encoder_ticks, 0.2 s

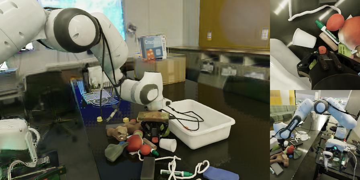R joints 19 58 3 -85 -5 144 -27, 643 266 21, 1 1 -100, -80 60 0, 34. Camera 268 -431 528, 36 89 -30, 92 -39 -7
2267,2713,2088,1079,1988,3687,1736,34

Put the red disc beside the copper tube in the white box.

2263,2618,2093,1025,1993,3640,1734,0
